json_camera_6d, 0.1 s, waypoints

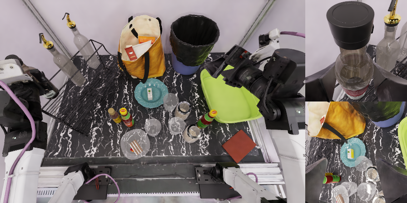R 224 -115 489, -27 -65 71, 86 17 49, 86. L -432 -93 502, -40 -85 35, 90 -30 31, 61. Camera 780, -2 -43 -90
{"right": {"position": [0.224, -0.115, 0.489], "rotation": [0.439, -0.736, -0.515, 0.857, 0.170, 0.486], "gripper": 0.086}, "left": {"position": [-0.432, -0.093, 0.502], "rotation": [0.159, -0.439, -0.884, 0.903, -0.298, 0.310], "gripper": 0.061}}

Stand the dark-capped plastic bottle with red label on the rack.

{"right": {"position": [0.224, -0.115, 0.489], "rotation": [0.439, -0.736, -0.516, 0.857, 0.170, 0.487], "gripper": 0.086}, "left": {"position": [-0.452, -0.094, 0.525], "rotation": [0.001, -0.487, -0.874, 0.919, -0.344, 0.193], "gripper": 0.021}}
